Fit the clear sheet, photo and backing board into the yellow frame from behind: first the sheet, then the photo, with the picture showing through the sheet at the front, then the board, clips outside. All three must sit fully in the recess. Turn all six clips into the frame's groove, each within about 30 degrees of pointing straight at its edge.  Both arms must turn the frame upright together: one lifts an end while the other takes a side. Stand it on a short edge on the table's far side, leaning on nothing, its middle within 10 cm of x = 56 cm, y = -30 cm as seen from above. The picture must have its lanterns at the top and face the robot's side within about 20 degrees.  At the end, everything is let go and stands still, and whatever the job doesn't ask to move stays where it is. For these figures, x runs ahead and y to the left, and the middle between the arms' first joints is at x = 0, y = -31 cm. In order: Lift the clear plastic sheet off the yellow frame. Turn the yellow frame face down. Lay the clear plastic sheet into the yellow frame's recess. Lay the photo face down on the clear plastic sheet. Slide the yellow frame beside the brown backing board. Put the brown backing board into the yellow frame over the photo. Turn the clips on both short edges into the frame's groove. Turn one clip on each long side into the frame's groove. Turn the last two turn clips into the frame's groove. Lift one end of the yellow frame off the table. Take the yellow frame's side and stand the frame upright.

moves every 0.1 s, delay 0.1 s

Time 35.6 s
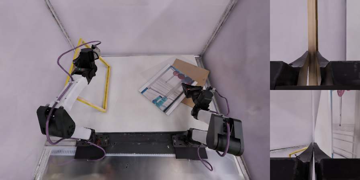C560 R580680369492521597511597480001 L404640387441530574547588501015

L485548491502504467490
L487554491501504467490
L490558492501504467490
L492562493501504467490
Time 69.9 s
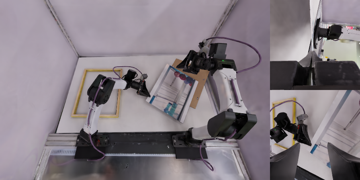C560 R567645375453558567581558506056 L523697357593522470520402490001

L488480503498496495500
L476468512502493494499
L469453523508491493499
L458449537515489492499
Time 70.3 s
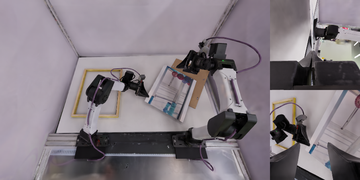C560 R567645375453558567581558506056 L519696357595519474518402494001

L451455544520489492499
L446465545522490493499
L444474543522492495499
L447476540527494496499
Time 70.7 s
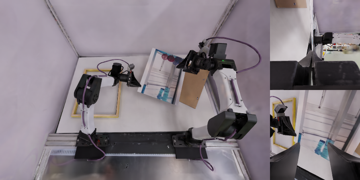C560 R567645375453558567581558506056 L504683372598515492513403480001

L450471539534495497499
L456470534542497498499
L461471530547499500499
L466474527550500501499
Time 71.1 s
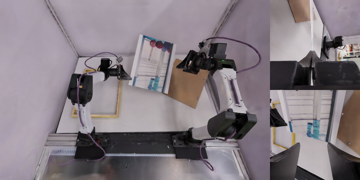C560 R567645375453558567581558506056 L487679385599515506516412455001

L468477526552501502499
L468478525553501503499
L467477527554500503499
L468475528555500503499
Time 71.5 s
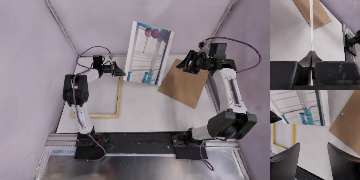C560 R567645375453558567581558506056 L477677392598513515520440422001

L469472528557500504499
R499507510498497507500 L474475523557501505499
R497514519496494515500 L479478518557502506499
R495520527494491522500 L487483510555503507499
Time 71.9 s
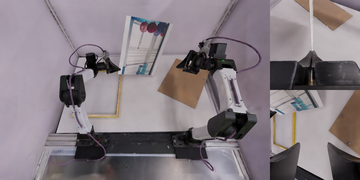C560 R566645376452558566580559506056 L468672401597508523524484404001

R494525532492490527500 L493486505555503508499
R491522530493488529500 L496487502555503509499
R489514529495487530500 L497486502555502510499
R487510527497487530500 L498485502556502510499
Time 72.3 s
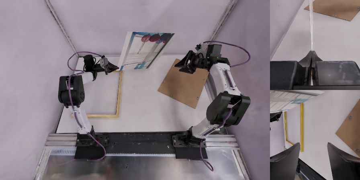C560 R566655385437552558565576504056 L466672402597504523521530407001

R486509525497487531500 L498486502555501510499
R483511522496487531500 L499488501555501511499
R482512520495486532500 L499489501554501511499
R478512518495486532500 L499489501554501511499
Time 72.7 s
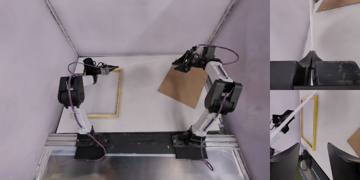C560 R563662395421535550543590504056 L465671402597502524515572432001

R474514515494486531500 L499490501554501510499
R473514509494486529500 L500493501547501509499
R472515505494485526500 L500497501540501508499
R478511501495487521500 L500505502530500506499
